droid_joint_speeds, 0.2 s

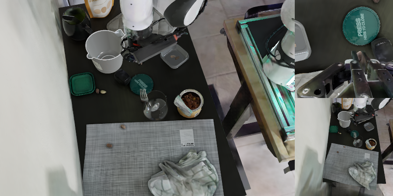R joints 96 -46 -106 -128 -58 126 97, 511 -94 100, -1 2 -100, 95 33 0, 12. Camera 607 496 1039, -9 -42 -90, -98 20 0

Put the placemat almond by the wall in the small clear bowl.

[-0.80, 0.15, 0.24, -0.51, -0.08, 0.20, -0.23, 1.00]
